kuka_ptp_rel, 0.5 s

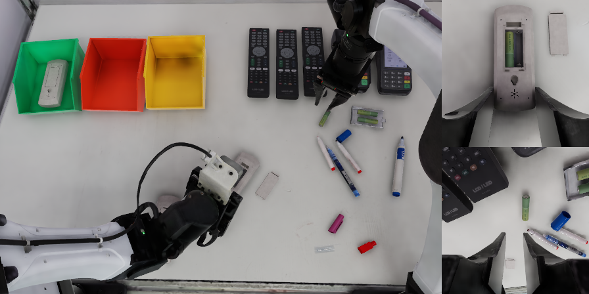R joints 13 126 107 -67 0 44, 403 -185 65, 7 2 -100, -51 -86 -5, 21. L joints -63 88 23 27 -23 -16, 202 34 19, 68 -47 -57, -57 -82 -1, 49. Camera 1 3 703, 42 4 -91, 2 -100 -4

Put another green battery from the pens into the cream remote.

R: PTP_REL {A1 -1.31, A2 6.39, A3 2.97, A4 0.41, A5 0.50, A6 -0.45}
R: GRIP(22.3)
L: GRIP(30.3)
